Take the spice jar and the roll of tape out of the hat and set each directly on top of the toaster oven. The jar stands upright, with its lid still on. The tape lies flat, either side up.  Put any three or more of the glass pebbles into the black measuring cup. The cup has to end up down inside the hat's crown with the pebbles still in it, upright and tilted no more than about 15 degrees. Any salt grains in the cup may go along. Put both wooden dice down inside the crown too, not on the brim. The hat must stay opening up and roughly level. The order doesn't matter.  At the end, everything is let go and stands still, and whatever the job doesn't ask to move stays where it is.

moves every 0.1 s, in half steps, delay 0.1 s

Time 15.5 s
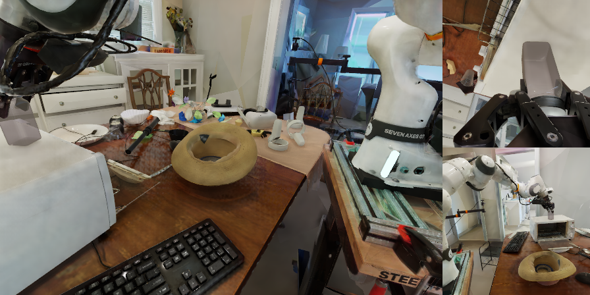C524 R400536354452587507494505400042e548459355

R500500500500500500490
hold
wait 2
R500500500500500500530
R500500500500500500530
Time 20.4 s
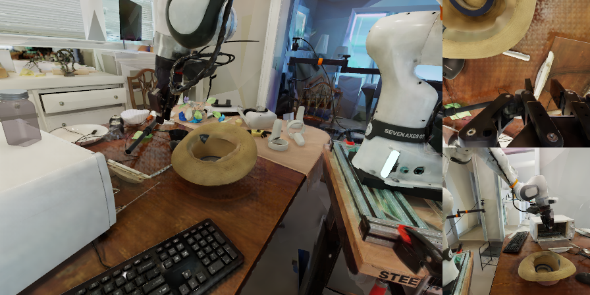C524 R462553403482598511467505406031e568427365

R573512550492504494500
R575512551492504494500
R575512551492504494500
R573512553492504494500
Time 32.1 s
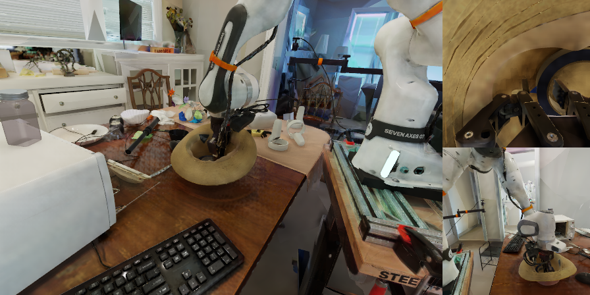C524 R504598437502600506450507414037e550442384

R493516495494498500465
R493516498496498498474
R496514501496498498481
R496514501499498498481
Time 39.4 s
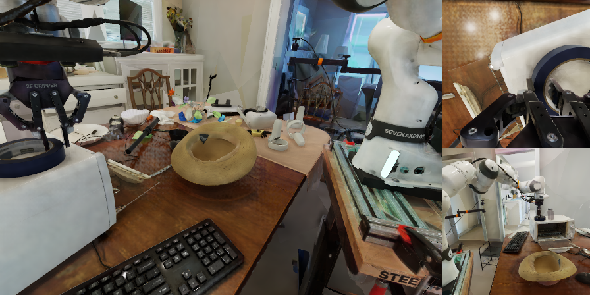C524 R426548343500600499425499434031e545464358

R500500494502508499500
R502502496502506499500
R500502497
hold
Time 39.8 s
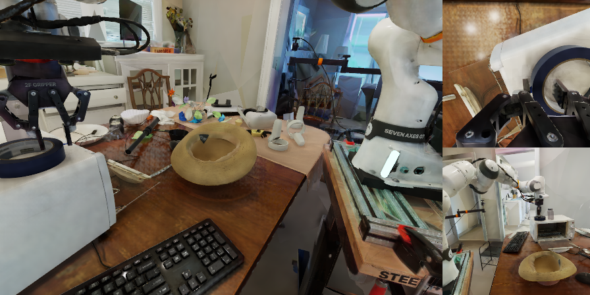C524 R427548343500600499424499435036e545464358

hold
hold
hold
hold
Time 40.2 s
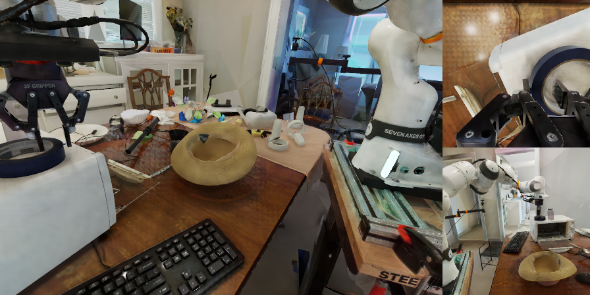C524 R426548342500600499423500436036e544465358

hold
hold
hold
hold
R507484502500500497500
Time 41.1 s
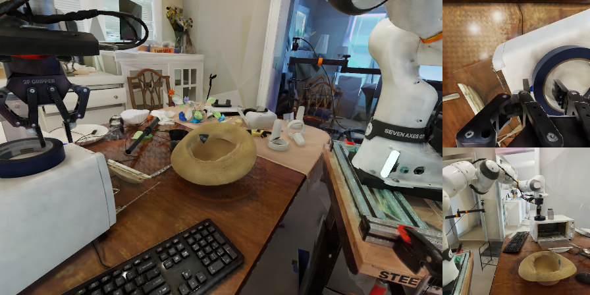C524 R427546343502600501424502435036e544464358

R527474573497492503500
R535496589497490503500
R545512594497488503500
R552520593497486503500
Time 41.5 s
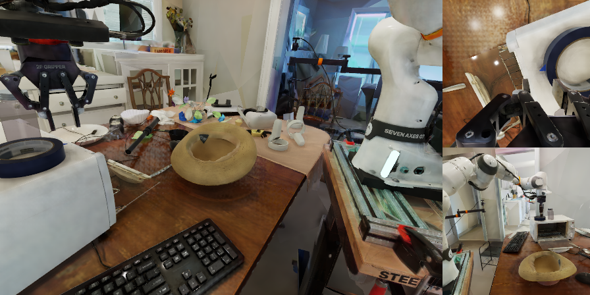C524 R427542353500600501424501435036e546459360

R560520589498484501500
R561518587498484501500
R564516588497484503500
R563516586497486503500
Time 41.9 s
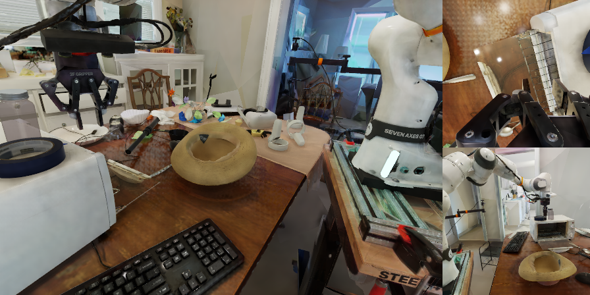C524 R431546366500600501428501431036e548452361

R564516588497486503500
R562516589497486503500
R561514587497484503500
R560514589497484503500
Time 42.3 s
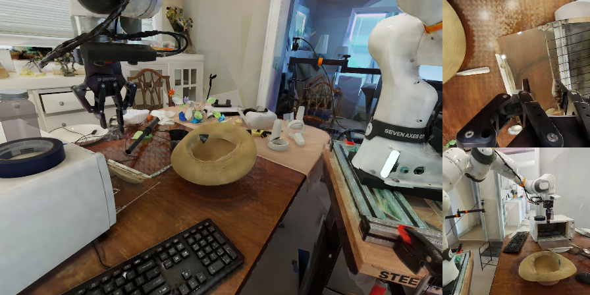C524 R437550379501600501431502427036e550447363

R558514590495484504500
R557514589495486504500e523450535
R555514590495486504500
R555514587495486504500
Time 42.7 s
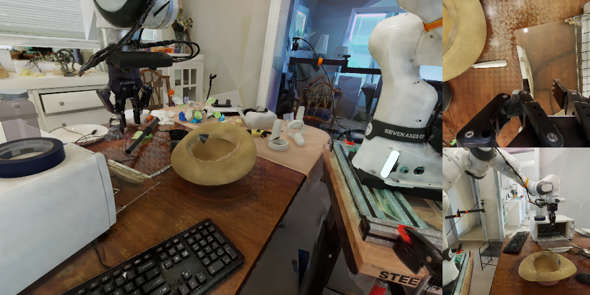C524 R443554393501600502435502424036e551444367

R554514583495486504500
R556516581495484504500
R554516580495484504500
R554516580495484504500
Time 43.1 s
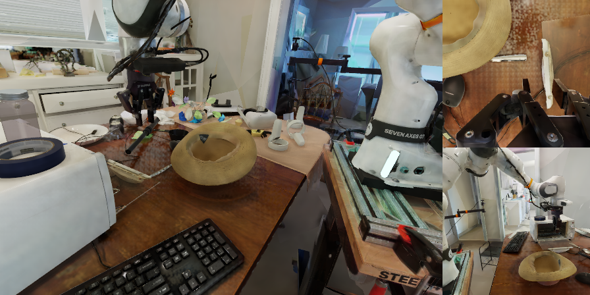C524 R448557407502600501439502421036e551442372

R553516581497486505500
R551516583497486505500
R552514580495486507500
R550516578495486507508
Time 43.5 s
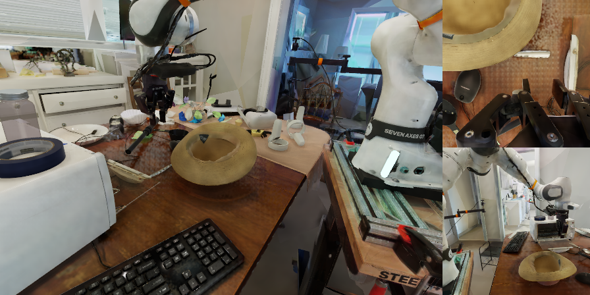C524 R454561420502600502444503417036e551442377

R550514578495486507508
R549514577495486507506
R547516578495486507500
R546516577494486508500
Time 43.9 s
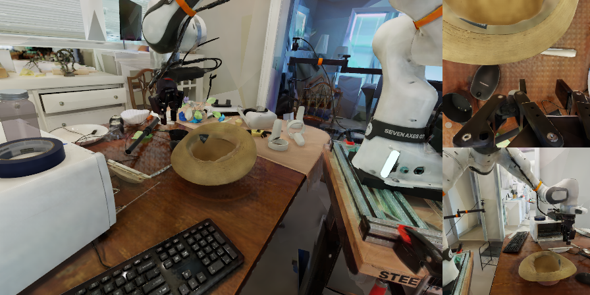C524 R459564434503600502448503414045e550442382

R545518578494486508500
R544518581495488507500
R543520582495488507500
R542522581498488507500
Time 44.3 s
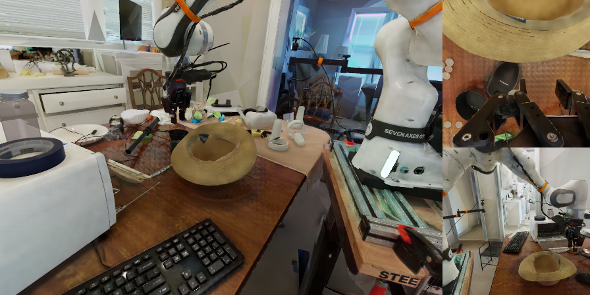C524 R465567447502600501453502412045e549442388

R539526583498486507500
R540530585500486506500e501504550
R538532586500486506500e501508550
R537530590501488507500
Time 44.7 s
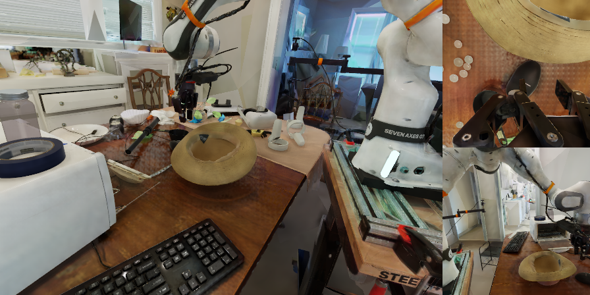C524 R471570459502600499457500410045e549443395

R537528593502486506500
R532526594502486506500
R531528593502486506500
R529530594502486506500
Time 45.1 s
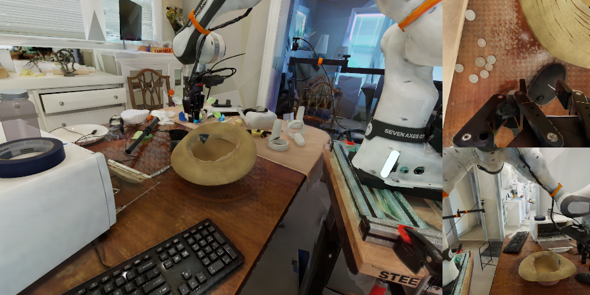C524 R477574472502600499462500408045e549445403

R528530592502486506500
R528530595502486506500
R528530595502486506500
R527530594502486506500
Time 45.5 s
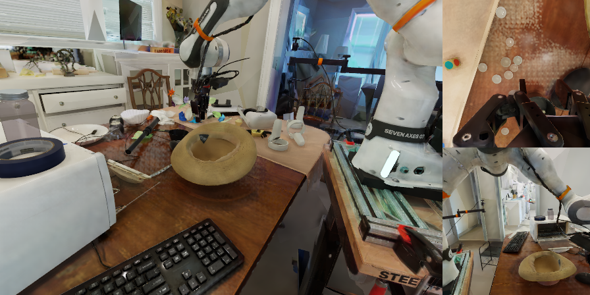C524 R482577485502600499467500406045e549449410

R527532594501486504500
R527532594501486504500
R525532592500486506500
R527530591498486504500
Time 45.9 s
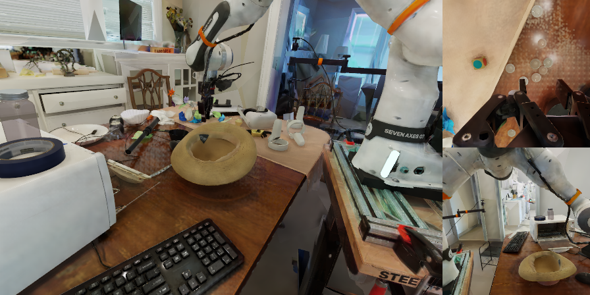C524 R487581499501600500471501404045e549454418

R527530591498486504500
R526528587498486504500
R517522565498488504500
R510528550501490504500
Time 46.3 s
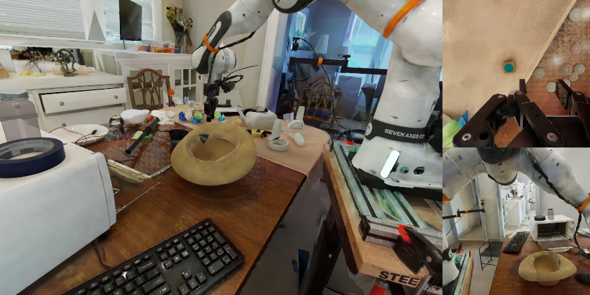C524 R493585512501600500476500403045e550460426

R502532538501490504500
R499534533501492504500
R500532530501492504500
R501528528501492504500
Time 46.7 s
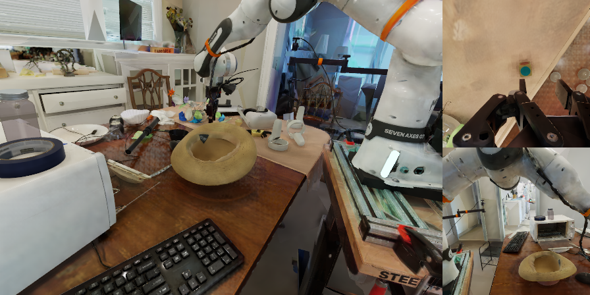C524 R494589517501600500478501402045e551465430

R501522526501494504500
R500518524500494506500
R500516521500494506500
R504512510498494504500
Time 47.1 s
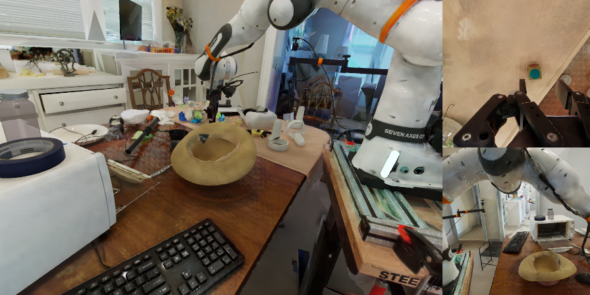C524 R495592520501600501479501402045e551468432

R507508502496496501500
R506504498
hold
hold
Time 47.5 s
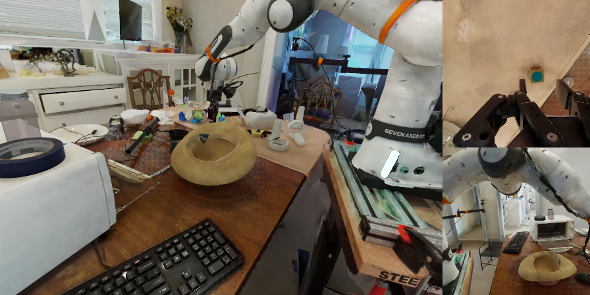C524 R495593520501600500480500402045e552469433

R503502503
R503502503
R503502503
R503502503
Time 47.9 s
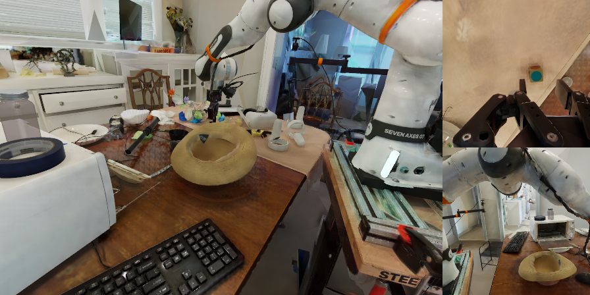C524 R495593520501600499480499402045e552469433

R503500503
hold
hold
hold
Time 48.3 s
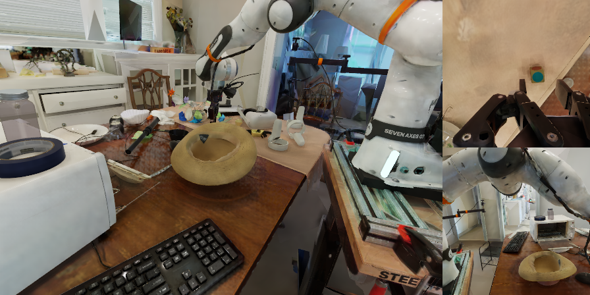C524 R495593521500600499481499402045e552470433

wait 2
R498510504504498502500
R498520510507496502500
R501532510507494502500
R504538507504494502500
R504536505504494502500
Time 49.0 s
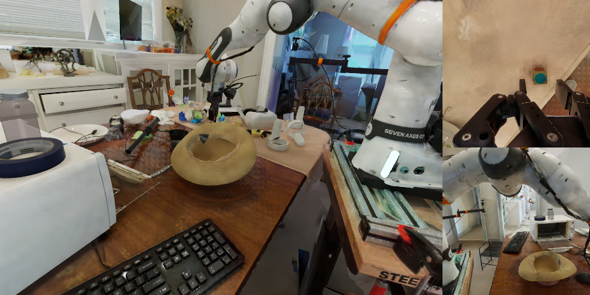C524 R496595521500600500483500401045e551471433

R500532506503494503500
R497526505503496503500
R494522505
R494512500500498503500
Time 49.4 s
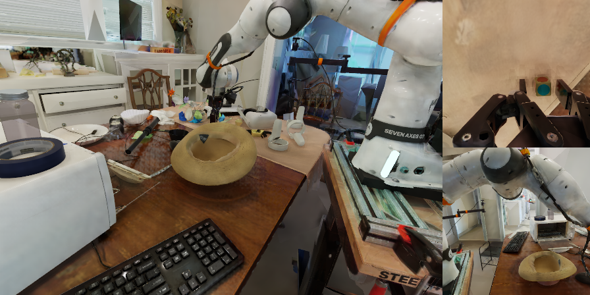C524 R497600521501600501486501401045e551473433

R496504495497498503500
R495498494
R495498497
R495498497
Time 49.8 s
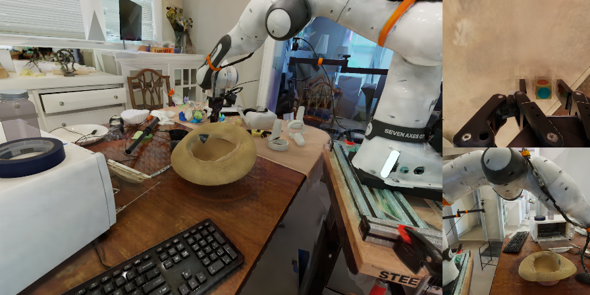C524 R498601521501600501487501401045e551474433

R495498497497500503460
R495498497497500503460
R495498497497500503460
R496498495497500503468
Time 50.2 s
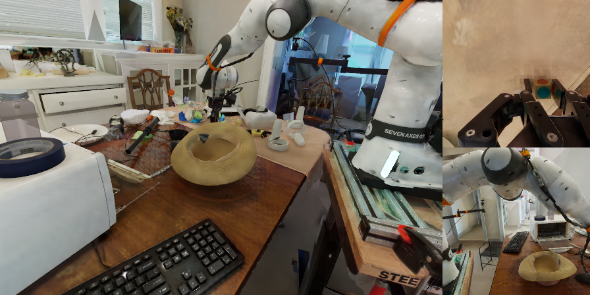C524 R497601521501600500487501401028e551474434

R499496498498500501477
R500498497498500501481
R503498497500500500481
R503498497500500500481
